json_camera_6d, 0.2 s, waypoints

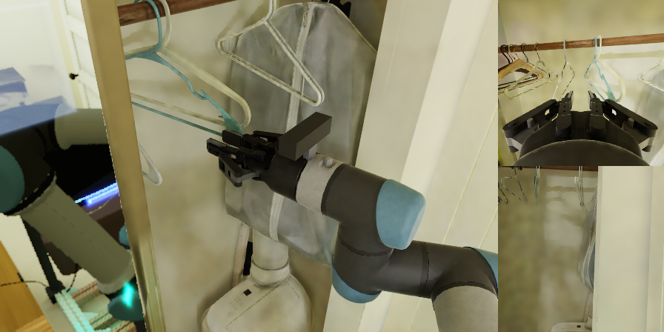R -39 -36 624, -79 -35 50, 61 -44 66, 30. Camera 1202, 0 -83 -56
{"arm": {"position": [-0.039, -0.036, 0.624], "rotation": [0.005, -0.828, -0.560, 0.612, -0.440, 0.657], "gripper": 0.030}}

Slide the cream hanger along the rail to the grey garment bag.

{"arm": {"position": [0.010, -0.076, 0.650], "rotation": [0.005, -0.828, -0.560, 0.576, -0.455, 0.679], "gripper": 0.030}}
